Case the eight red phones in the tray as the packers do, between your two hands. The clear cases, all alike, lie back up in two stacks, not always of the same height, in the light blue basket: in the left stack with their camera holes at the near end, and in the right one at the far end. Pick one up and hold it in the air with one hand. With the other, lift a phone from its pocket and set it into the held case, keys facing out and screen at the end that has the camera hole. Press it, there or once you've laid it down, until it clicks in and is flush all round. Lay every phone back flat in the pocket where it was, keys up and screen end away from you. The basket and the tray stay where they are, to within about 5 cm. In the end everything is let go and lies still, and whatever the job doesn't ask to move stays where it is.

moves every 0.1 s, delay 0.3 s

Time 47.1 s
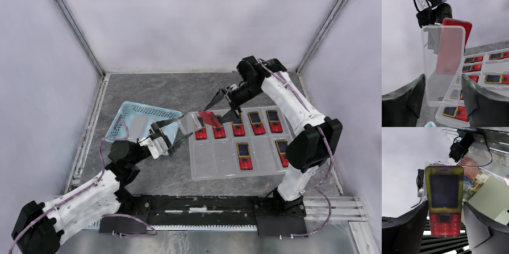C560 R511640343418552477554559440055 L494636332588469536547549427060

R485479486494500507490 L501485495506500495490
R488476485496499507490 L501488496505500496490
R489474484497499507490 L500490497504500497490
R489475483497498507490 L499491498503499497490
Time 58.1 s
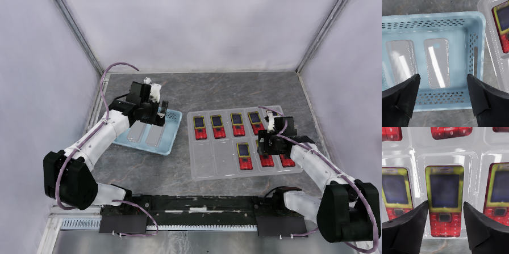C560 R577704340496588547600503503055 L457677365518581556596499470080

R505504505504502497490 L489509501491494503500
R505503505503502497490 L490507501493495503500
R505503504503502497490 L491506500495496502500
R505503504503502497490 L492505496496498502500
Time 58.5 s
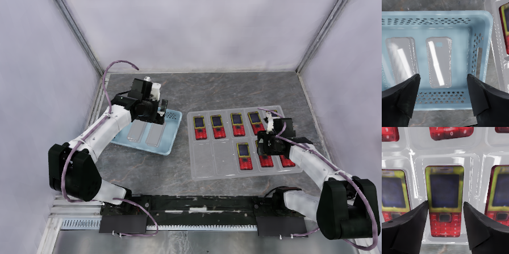C560 R578706340496588548600503503055 L456679366515584552597499474080

R505502504503502497490 L493504496497498502500
R505503503503502497490 L493504497497498502500
R505502503503502497490 L493504497497498502500
R505502503502502498490 L494503498497499501500
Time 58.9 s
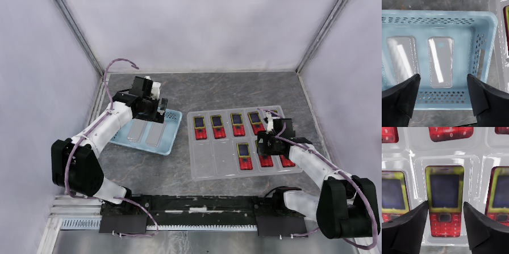C560 R578707340496587548600503503055 L455680367513586549597499476080

R504501503502502498514 L495503499
R504501502502501498509 L498501500
R502501502501501498507
R504502500 L502499501
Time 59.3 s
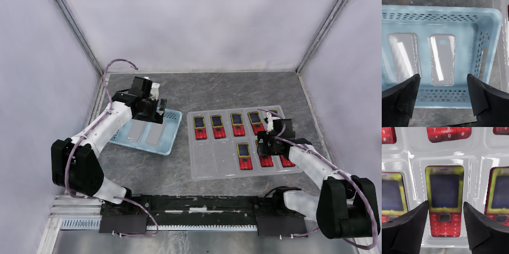C560 R578707341497587549600502502055 L454681366511587548597499478080

R502501499 L502499501
hold
R499501498
R499501498
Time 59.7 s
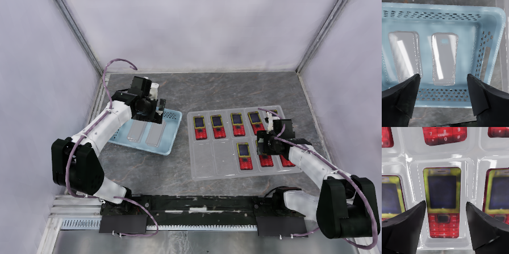C560 R579707342499586551600500501064 L453681366511588547598499478080

R499501498
R499501498
R499501498
R499501498
hold
R499501498
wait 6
R500491498
R500480499
R514474498
R527468502501499501500
R528470507504498501500
R533478507504496500500
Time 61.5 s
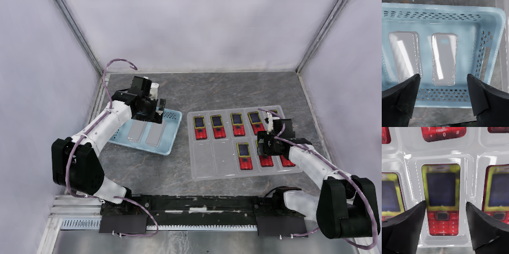C560 R580707340500588548600500501064 L453681366511588547598499478080

R532486507504493500500
R531488508504493500500
R534493510504493499500
R531498512505491499500
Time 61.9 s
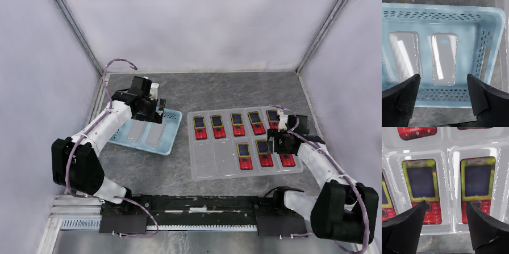C560 R589702339501589546600500498064 L453681366511588547598499478080

R522506513505492500500 L500511500
R516510515507493499500 L501523500
R508508518508494498500 L501535499
R503506516508495498500 L501543496
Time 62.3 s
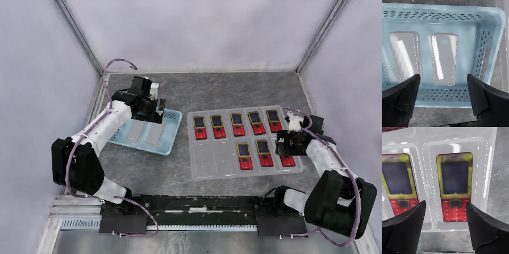C560 R599704337499590544600502499064 L453681367511587547598500478080

R503503513507497499500 L500540497499499501500
R503499513507497499500 L501527499
R502498511506498499500 L501521500
R502497510506498499500 L502518500
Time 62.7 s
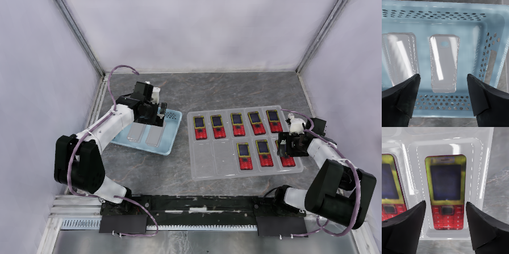C560 R602708338498590544600501502064 L453689367511588547598500478080

R502497509506498500500 L501520497
R501497509505498500500 L501521495
R502497510505498500500 L500519494
R501497509505499500500 L501517494
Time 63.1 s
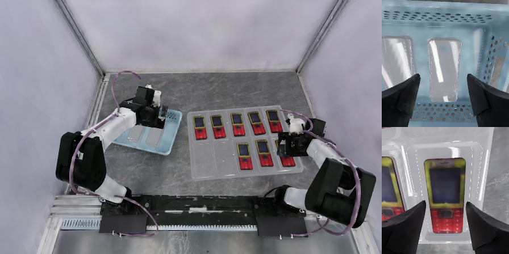C560 R602709339498589545600501503064 L453694368511587549598500478080

R502498506503499500500 L500517494
R501498504 L500518493
R501499502 L500516492
R501499502 L500513492
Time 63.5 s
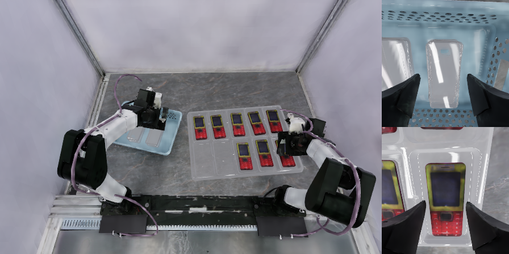C560 R602709340497588548600501504064 L453697368511586549598500479080

R501499502 L500510492
L500509492
L500509492
L499510491497499500500
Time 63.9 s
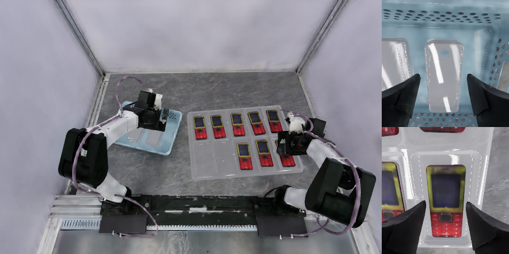C560 R602709341497587549600501505064 L453700368511586549598500479080

L499508492497499500500
L500505494
L501502498
hold
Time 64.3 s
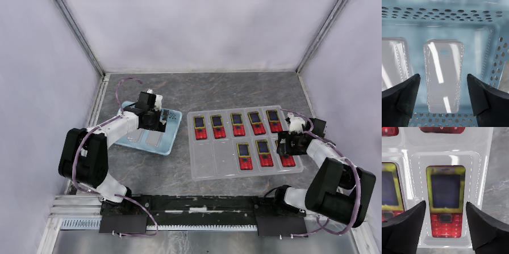C560 R602709341497587549600501505064 L453701367511587549598500478080

hold
hold
hold
R500499500500501500476 L499500499500500500464
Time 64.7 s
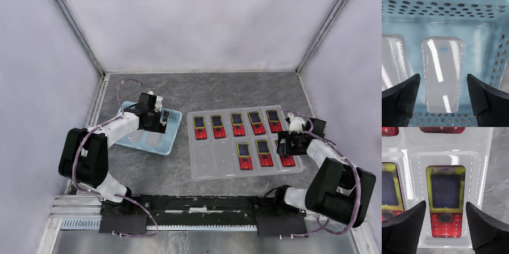C560 R602709341497587549600501505064 L454702367511587548598500479080

R500499500500501500476 L499500499500500500464
R500499500500500500484 L499500500500500500474
R500499500500500500485 L500500500500500500485
R500499500500500499485 L500499500500500500485
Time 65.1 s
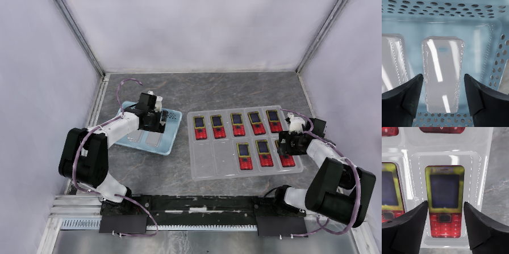C560 R602709341497587549600501505056 L454702366511587548598499479065

R500499500500501500485 L500499500500500500485
R500486500 L500482500
R501472500 L500465500
R494455508503502504490 L502441500500500498490
R488443517506503508490 L505420502501499496490
R478451524508504515490 L515420502502497488490
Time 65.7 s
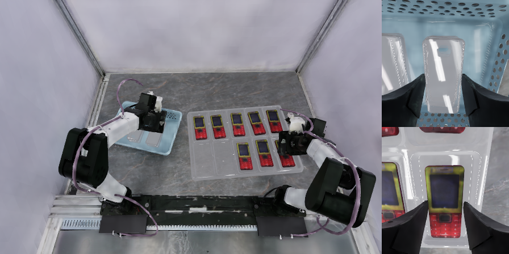C560 R602708341496587548600501505055 L453702366510588547598499479060

R469464526507505520490 L522434496500496482490
R469481518504504519490 L521461489497497483490
R466487522504504521490 L525476486494496480490
R466487528506505523490 L530478490496495477490
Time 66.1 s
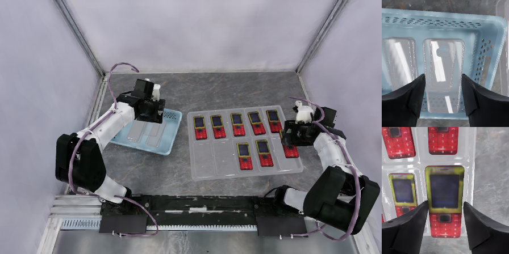C560 R601693347494583555600505502055 L455683369513586550598496481060

R472487526506504518490 L526476495499496480490
R470483532509504520490 L530474498500496477490
R468479536511504521490 L535474499502495474490
R463477540511503525490 L540474500502494470490
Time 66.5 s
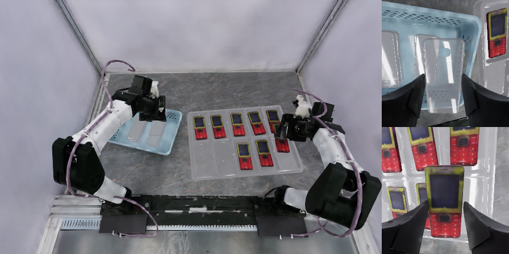C560 R593691352482580557597523498055 L461679366524586545597480487060

R458474540511502527490 L543475499502494468490
R457471538509501529490 L545475499502494467490
R456468535509500529490 L546474500502494466490
R455467532507498530490 L546472501503494466490
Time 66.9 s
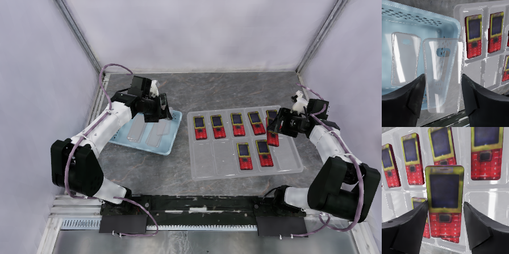C560 R585689360471573562591541495055 L468677365537581546592461495060

R454466529506497530490 L545470502503494465490
R454465525504495530490 L545467503504494465490
R455464522503494530490 L545466503504494465490
R455463517501492530490 L545464504505494465490
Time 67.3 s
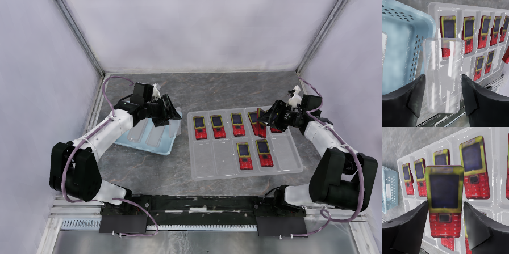C560 R574684368455561565578563495055 L479677364553571547578438505060

R456464514500491529490 L544462504505494465490
R457465508498489528490 L542460504506494465490
R458465503496487526490 L541460505506494465490
R459466498494486525490 L541461505505493465490
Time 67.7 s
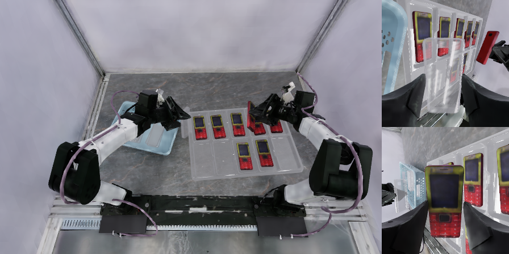C560 R562679373439548563559581495055 L490676363565556551558420513060

R459467495493485524490 L540465506504493465490
R457469492492484524490 L536468507504492467490
R456471490491484523490 L531467508504491469490
R456473490492485521490 L524465508506491472490
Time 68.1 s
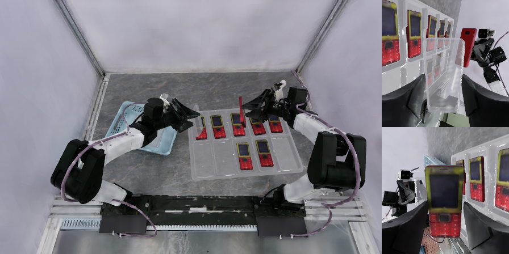C560 R552673374424536554539592493055 L502672362575536556533407517060

R460475491494487518490 L519464508506492476490
R467478492496489515490 L512467507507494480490
R473484492498492511490 L508472506506495484490
R477489492498494508490 L505477505505496488490
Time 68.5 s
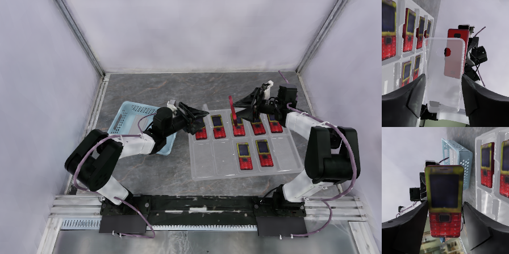C560 R540668372413525542522597487055 L512670362577520560509403521060

R479494491498495506490 L504481503505497491490
R482497492498496504490 L504484502504498492490
R485500493498497503490 L504486501504499493490
R487502494499498502490 L503488501504499495490
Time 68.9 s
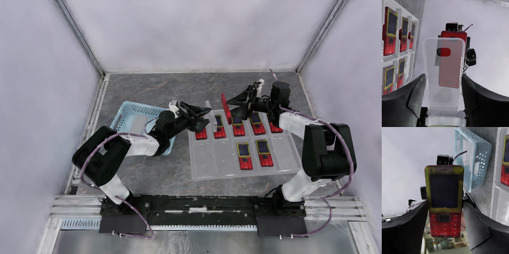C560 R532663371408517536513598486055 L514666364576510564496402519060

R487503494 L502489500504499496490
R486504495 L501488500504500497490
R488505496 L501489500504500497490
R491504498 L501490500504500497490
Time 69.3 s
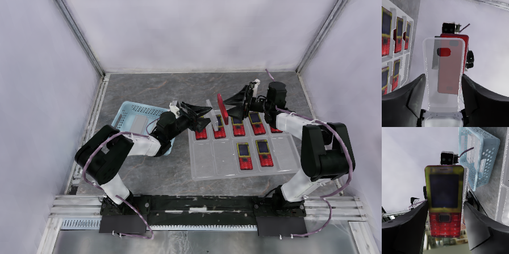C560 R529662370407515533511598486055 L515665364575507565492402519060

R495505499 L501491500503500498490
R496505499 L501493500
R496505498 L501497500
R496504498 L501498500
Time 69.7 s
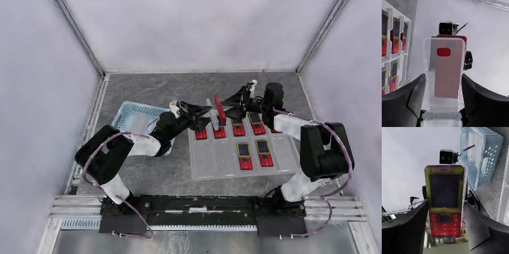C560 R526662369406515532511598486055 L515664364575504566491402517060

R496504498 L500498500
R498502499 L500498500
R499501500 L500498500
hold
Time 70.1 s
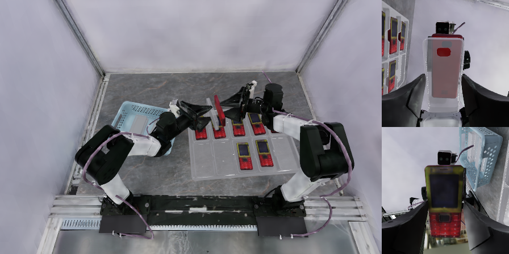C560 R526663368407515532510598485055 L515663364575503566490402516060

L500498500
hold
hold
hold
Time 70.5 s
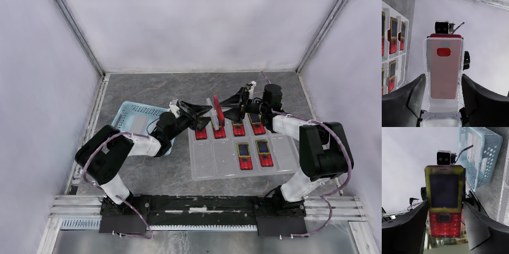C560 R525663368407515533510598485055 L515663364575503566490402516060

hold
R498500499498500500490
R496501498
R494501497496501500490
R494501497496501500490
R497500498497501500490
R499498499
R500498499
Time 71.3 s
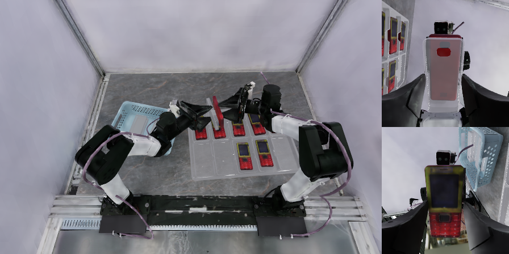C560 R524663368407515532510598483055 L515663364575503566490402516060

R501498499
R501498499
R500497499
R500497499
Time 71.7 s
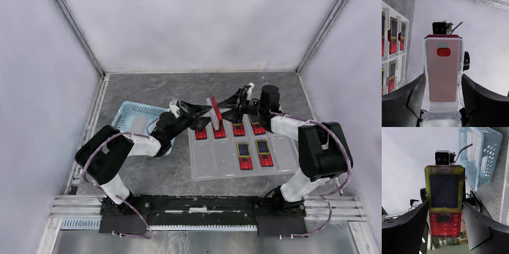C560 R523664368407516532510598482055 L515663364575503566490402516060

R500497499
R500497499
R500497499
R500497499
R500496499
R500497499
R500498500
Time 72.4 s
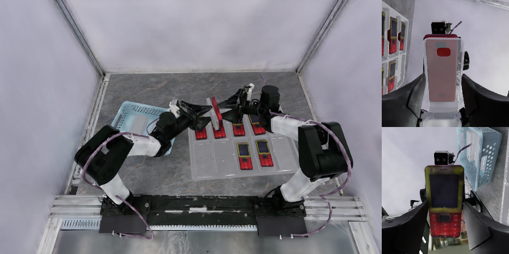C560 R523664368407516533510598480055 L515663364575503566490402516060

hold
hold
hold
R498500499500499500490
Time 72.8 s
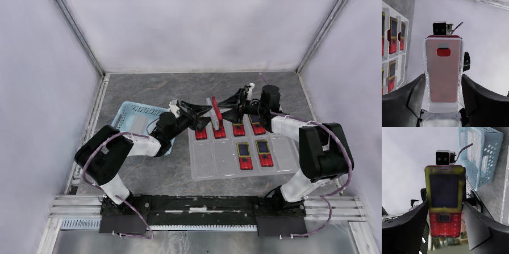C560 R523663367407516533510598481055 L515663364575503566490402516060

R496499497499498500490
R494499495
R493499495499497500490
R491499496500495501490
R489500498499493502490
R485500498499491503490 L504499501
R482500499499489503490 L508499502
R479501497499488503490 L512498503
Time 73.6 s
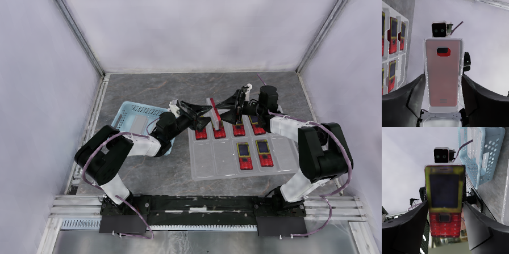C560 R521664366406517530511597480055 L515663364575503566490402516060

R477501494498488503490 L515498502
R478502492498489502490 L516498499
R479503489498490502490 L516499496501504499490
R481503487498490502490 L516499494501505499490
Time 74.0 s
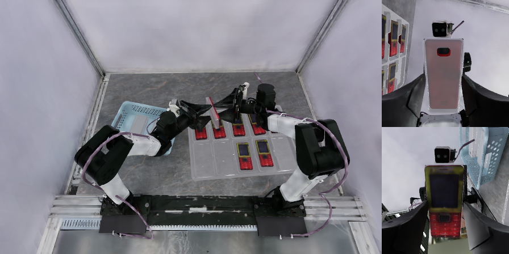C560 R519663368405515528510598481055 L515663366573504568490402517060

R484502487498491501490 L514499493501506498490
R487502487498492501490 L512499492501506498490
R490502488498493501490 L510500492501506498490
R493502488498494501490 L508500491501506498490
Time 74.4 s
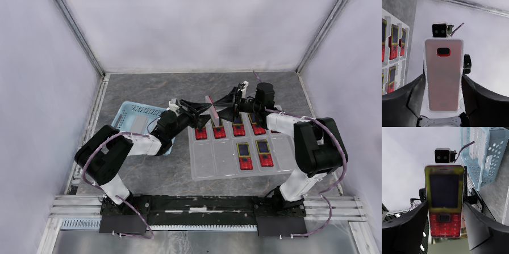C560 R519663369405515528510598482055 L515663367572505570490402516060

R496502489498494501490 L505500491501506499490
R497502489498495501490 L505500490501506499490
R497502489498495501490 L505500490501506498490
R496502489498495501490 L505500490501506498490
R496501489498495501490 L505500490501506498490
R497501489498495501490 L505500491501506498490
R496501489498495501490 L505500491501506498490
R496501490499495501490 L504500491501505498490
R496501491499495501490 L504499492501505498490
R496500492499495501490 L504499493502504498490
R497500494499496500490 L504499495501503499490
R497501495499497500490 L504499496501503499490
R497501495499497500490 L503499497
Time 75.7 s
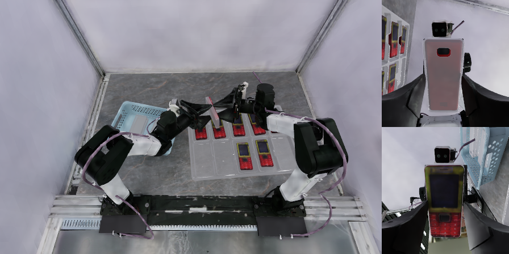C560 R519663367405515526510598481055 L515663366573504568490402516060

R497501495498497500490 L503499497
R497501496499497500490 L503499497
R497501496 L503500497
R497501496 L503500497
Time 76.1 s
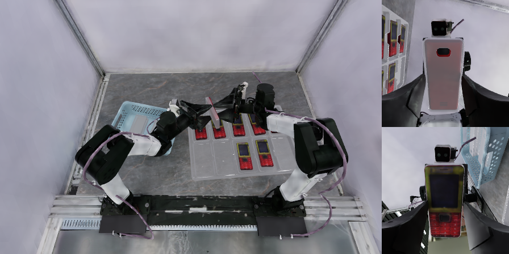C560 R519663367404514526510598482055 L515663365574503567490402516060

R497501496 L503500498
R497501496 L503500498
R497501496 L503499498
R497501496 L503499498
R497501497 L503500498
R497501497 L503500498500501500521
R497501497 L503500498500501500521
R497501497 L503500499500501500518
